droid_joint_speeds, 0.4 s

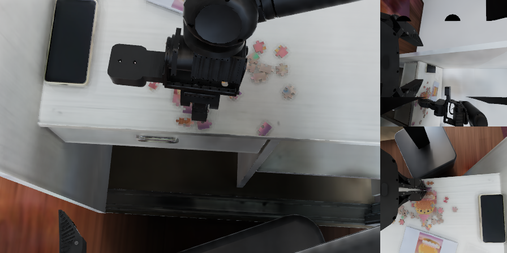R joints -86 -23 106 -94 -109 67 -24, 367 -54 19, 0 0 -100, 91 -41 1, 5. L joints 71 9 11 -143 10 -9 -8, 267 234 157, 95 -15 -26, -16 -99 -2, 108. Camera 149 33 797, 24 -7 -97, -30 -95 0

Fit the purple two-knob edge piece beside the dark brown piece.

[0.02, -0.01, 0.01, -0.02, 0.01, -0.02, -0.02, 0.95, 0.00, 0.00, 0.00, 0.00, 0.00, 0.00, 0.00, 0.00]
